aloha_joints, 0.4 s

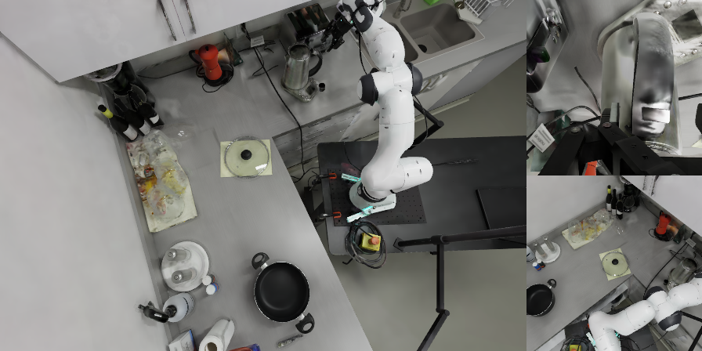R joints -82 55 -12 -51 42 97 -111, 150 -760 259, 51 9 -85, -22 98 -3, 68. Camera 506 283 1322, -1 -31 -95, -100 4 0
[-1.438, 0.955, -0.217, -0.889, 0.741, 1.696, -1.945, 0.77]

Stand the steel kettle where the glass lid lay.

[-1.351, 0.908, -0.239, -1.030, 0.731, 1.815, -1.899, 0.77]
